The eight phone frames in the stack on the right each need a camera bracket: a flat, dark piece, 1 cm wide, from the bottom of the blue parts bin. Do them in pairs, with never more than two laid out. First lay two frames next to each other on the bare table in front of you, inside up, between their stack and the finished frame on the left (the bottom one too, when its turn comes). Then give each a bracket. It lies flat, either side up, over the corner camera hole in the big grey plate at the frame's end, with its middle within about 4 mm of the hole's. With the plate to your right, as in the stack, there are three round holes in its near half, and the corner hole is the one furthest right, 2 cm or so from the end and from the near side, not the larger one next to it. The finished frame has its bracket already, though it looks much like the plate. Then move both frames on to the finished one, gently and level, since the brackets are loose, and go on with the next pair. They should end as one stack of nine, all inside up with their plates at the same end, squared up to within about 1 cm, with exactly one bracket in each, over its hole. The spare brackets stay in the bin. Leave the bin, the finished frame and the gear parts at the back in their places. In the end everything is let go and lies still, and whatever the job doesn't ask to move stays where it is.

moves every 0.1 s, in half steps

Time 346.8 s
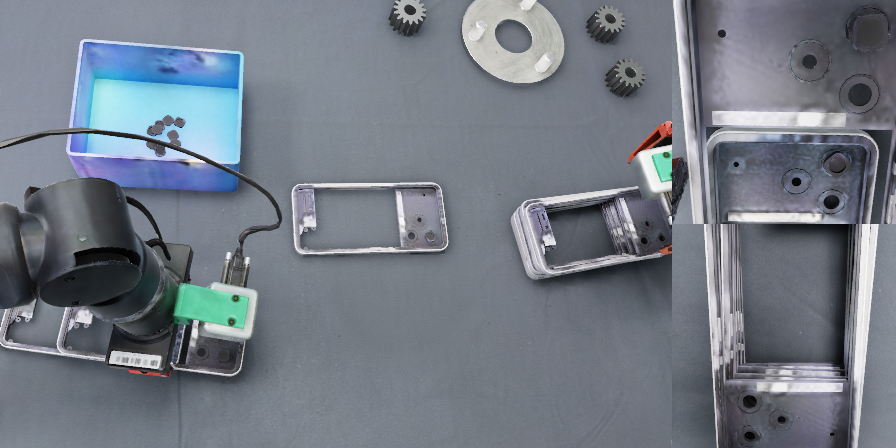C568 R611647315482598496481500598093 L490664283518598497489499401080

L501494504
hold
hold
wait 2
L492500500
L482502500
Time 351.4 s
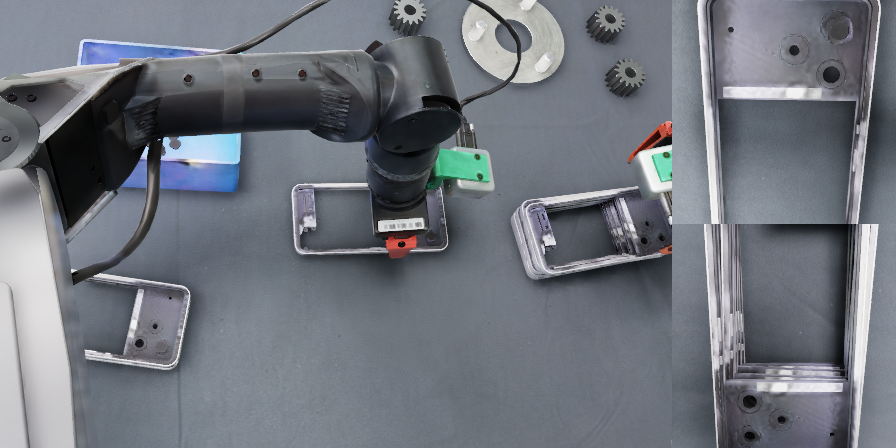C568 R611647315482598496481500598093 L545662315518598501507500400094

L514512506
L503508503
hold
L498502504
L497502503
L497500503
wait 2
L496512501
L493526501
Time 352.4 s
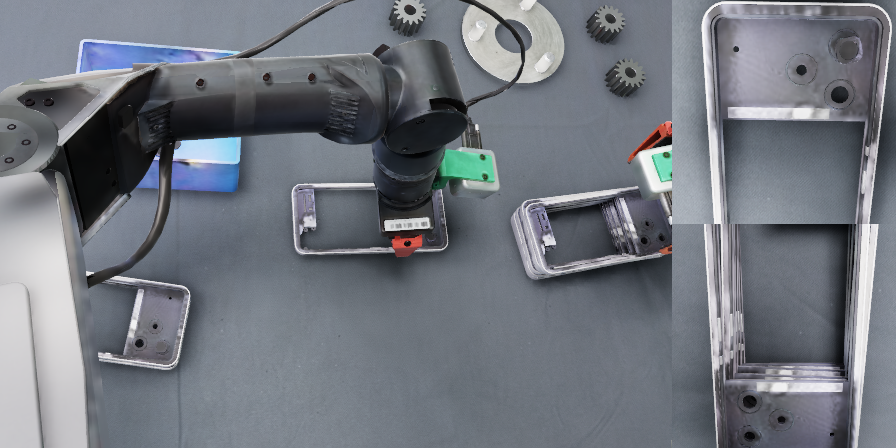C568 R611647315482598496481500598093 L546663316519598501507500400094

L493538498
L495542497
L497532497
L500520497
L500508500
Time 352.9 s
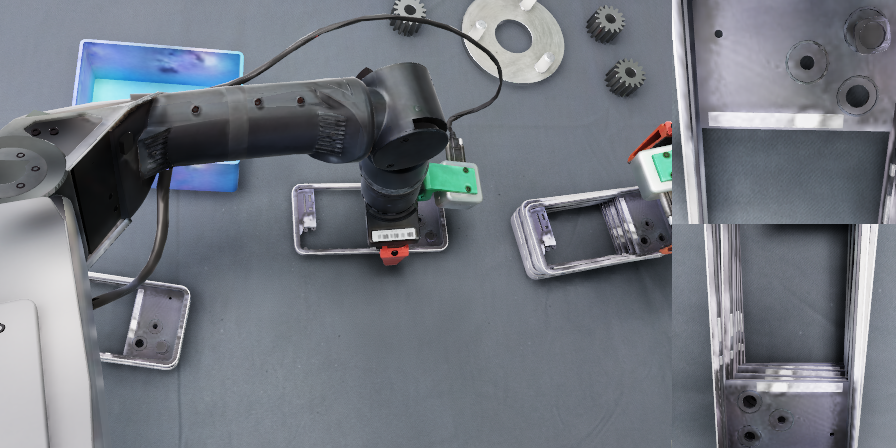C568 R611647315482598496481500598093 L544671315518598501507500400094

hold
L500500500500500500474
L500502500500500500474
L500502500500500500485
L500500500500500500488
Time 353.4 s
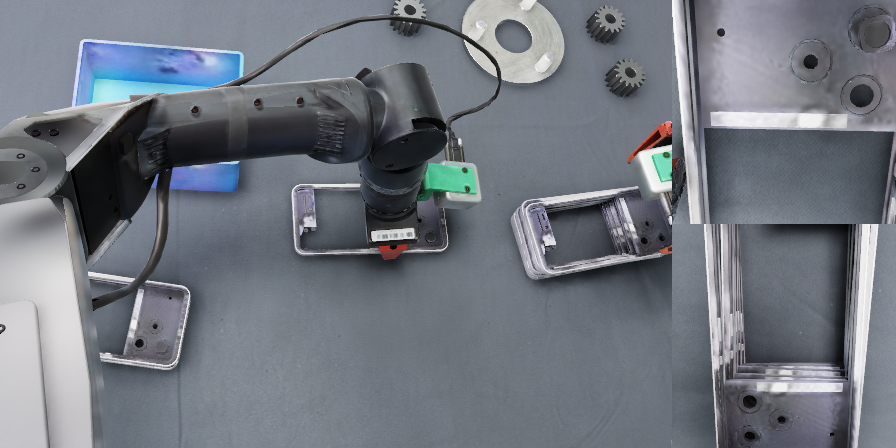C568 R611647315482598496481500598093 L544671315518598501507500400081

L500500500500500500488
L500500500500500500488
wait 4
R495512497 L500488500
R489522494500498500500 L500476500
R480544486 L490452495
R473564479497496500500 L483432493
R477566478 L450444480504506502490
R485558484 L421466466504508502490
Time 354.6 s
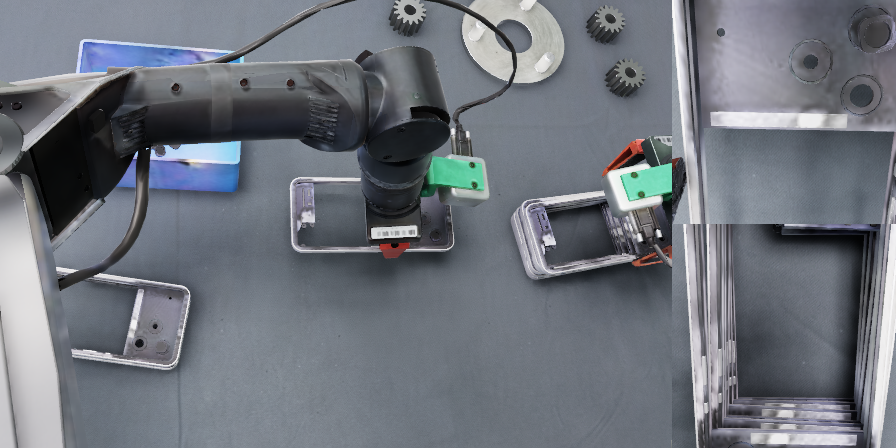C568 R608656314482598497480499598093 L541661312520598501504501400081

R493540490 L399488451501508501490
R496528493 L390498446499506501490
R495516494 L388502441499506501490
R496508496 L390502440499508501490
R496504496500498500474 L391500439500508503490
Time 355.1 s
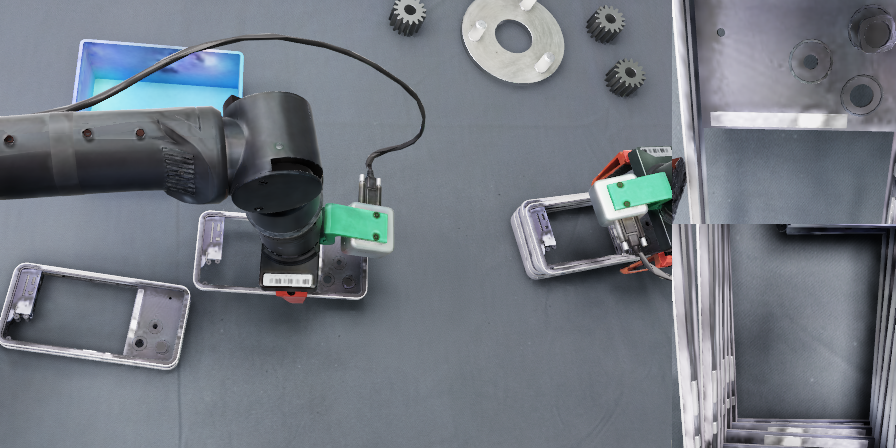C568 R608660313482598496481500598093 L520661300519598500497500400081

R497504497500500500474 L391500439500506503490
R497504497499500501485 L396500440500506500490
R497504497499500501489 L400500442500506500490
R497504497500500500489 L412500450499504501490
R497504497500500500489 L429500456499504501490
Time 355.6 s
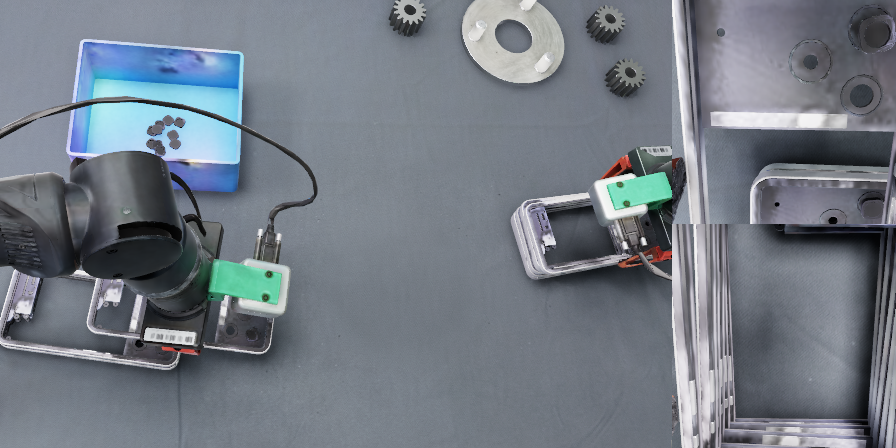C568 R608660314482598496480500598080 L495662287518598498489500401081

R497504497 L453498472
R497504497 L470498479
R497502497 L488498489
R497502497 L496498493
R497502497 L502496496
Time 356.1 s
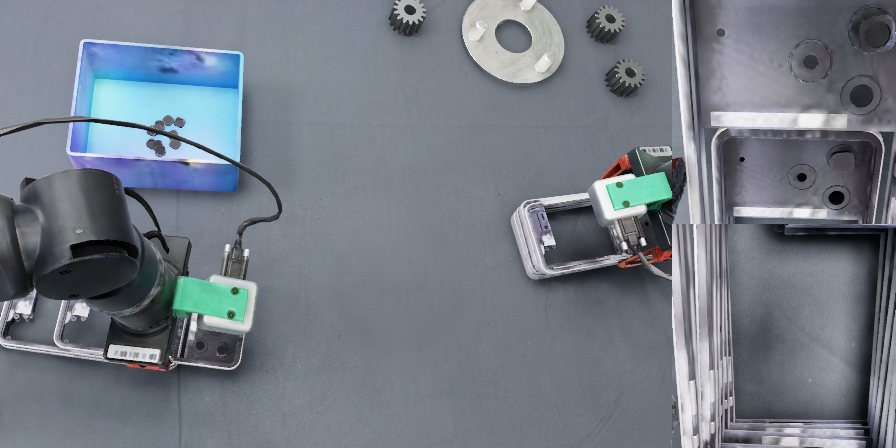C568 R608660314482598496480500598080 L490662284518598498489500401081

L502496496
L502496496
hold
hold
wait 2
R499486496 L490500501
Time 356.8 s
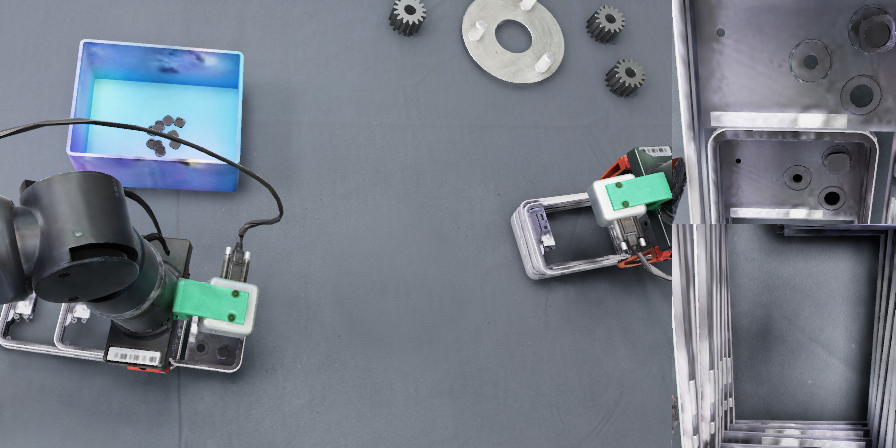C568 R608660314482598496480500598080 L490662283518598498489500401081

R496470496 L480502502
R473462500 L457506506
R451460509501504499490 L440510508
R408468518503504500490 L430514512
R379476517504502502490 L434514511
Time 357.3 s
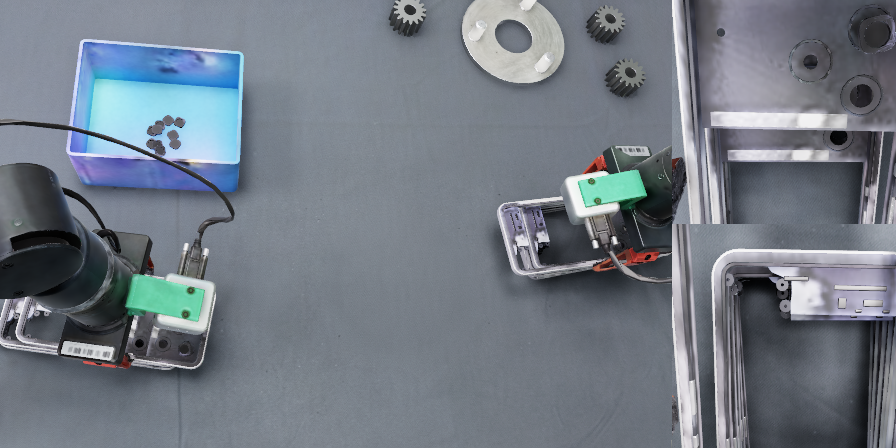C568 R596657311481598494485503599080 L480663284519598498487501401081

R359484516506502500490 L459522505
R356484516504502499490 L477530502
R353484516503502500490 L493526498
R355484518506502500490 L497518500
R359490516506502500490 L500510503
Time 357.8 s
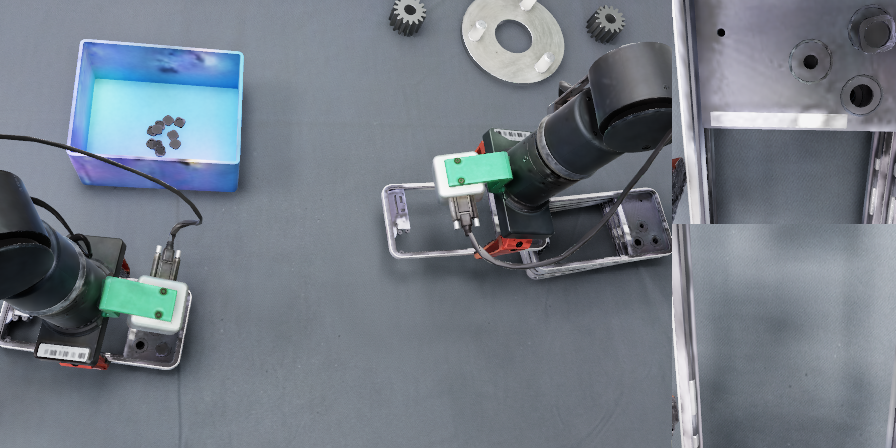C568 R563657313481598496491503600080 L476667284518598498489500401081

R360498515504502499490 L500506503
R390528512 L500504503500502500515
R419554505503500500490 L499504501500502500515
R459560499 L501504501500500500511
R487556498 L501504501
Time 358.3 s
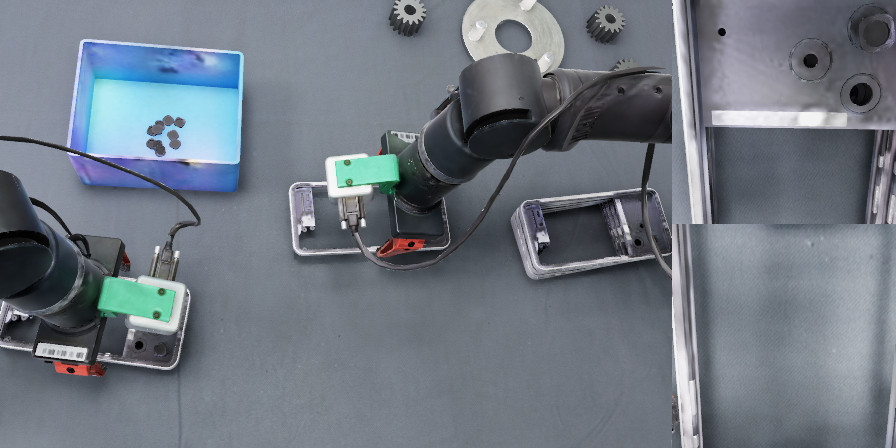C568 R543666314480598498492501600080 L475667284518598498488500401094

R501534504
R505518509
R506504513
R508502512
R508502512501502499515
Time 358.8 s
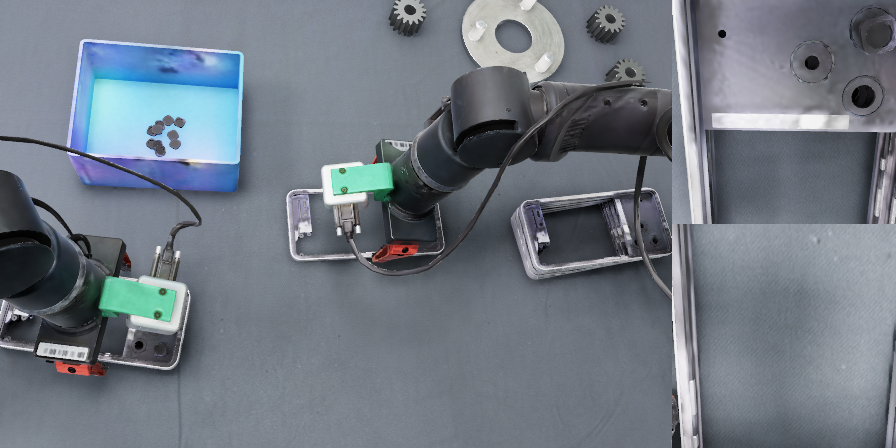C568 R543670315480598498492501600081 L475668284518598498488500401094

R508502512501502499515
R509502510501502499511
R508494512
R506494513
R502494509
R501496504
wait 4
R501480501 L500482500
R500462500 L499466501
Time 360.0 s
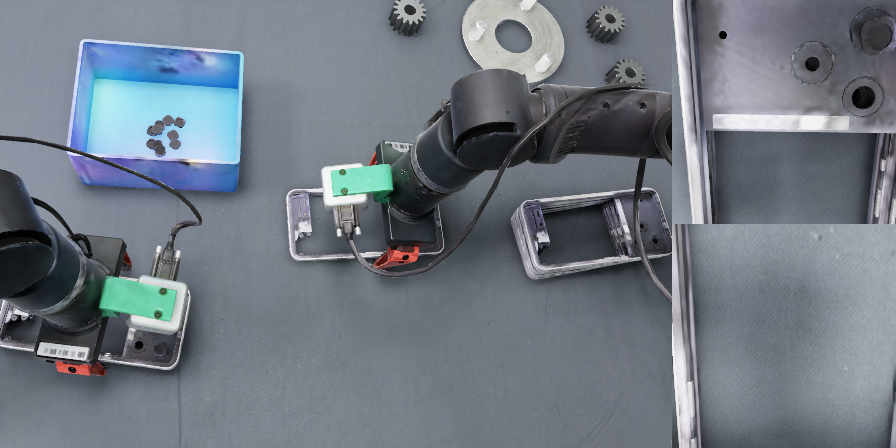C568 R543669314480598497492501600093 L476667285519598498488500401094

R507420505 L500428521500494503460
R517390507 L505398539500488503460
R560402513504498499500 L514410587501478507460
R601430517504496499500 L520436619501468513460
R644468514502496496500 L535468641499466514469
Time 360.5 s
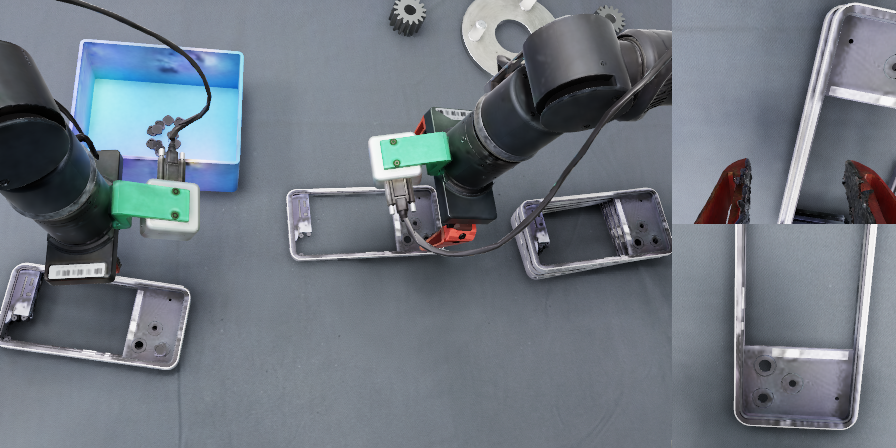C568 R553650314480598498488500599093 L477651300513599498509497400027

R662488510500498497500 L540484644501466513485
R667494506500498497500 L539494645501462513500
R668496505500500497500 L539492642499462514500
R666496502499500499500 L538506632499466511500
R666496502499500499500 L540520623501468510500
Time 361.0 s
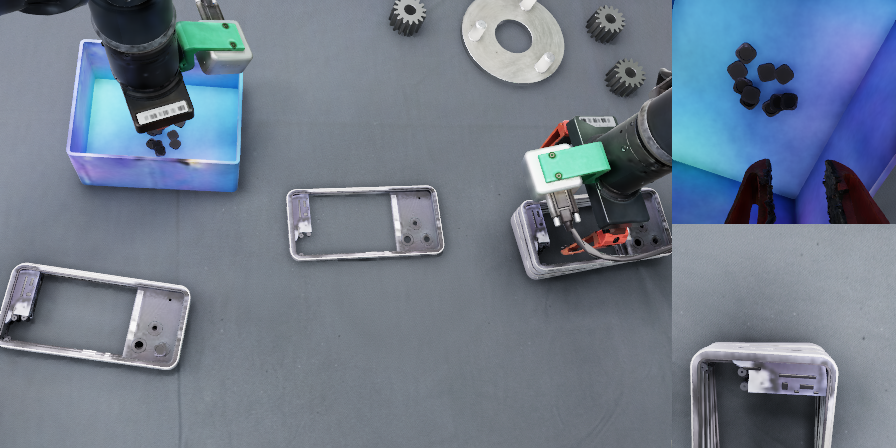C568 R589649314482598496480500598093 L484651334502600500541499409019

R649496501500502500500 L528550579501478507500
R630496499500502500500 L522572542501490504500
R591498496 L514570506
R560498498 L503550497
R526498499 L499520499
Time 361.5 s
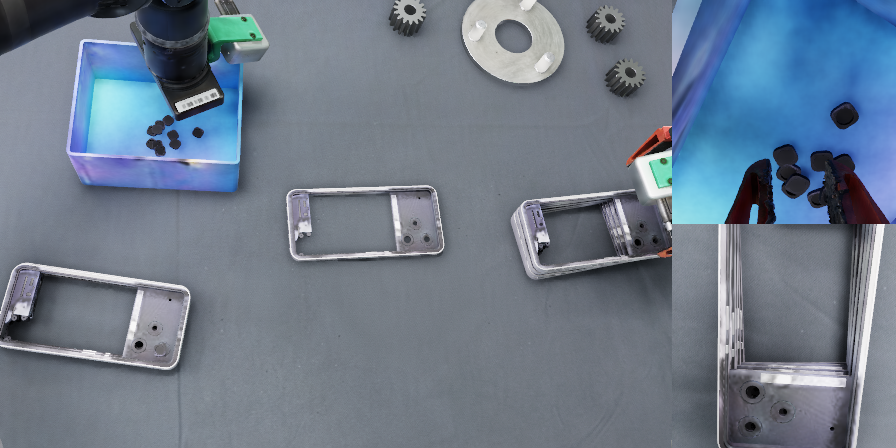C568 R612648315482598497480499598093 L487664341500600500548500413019

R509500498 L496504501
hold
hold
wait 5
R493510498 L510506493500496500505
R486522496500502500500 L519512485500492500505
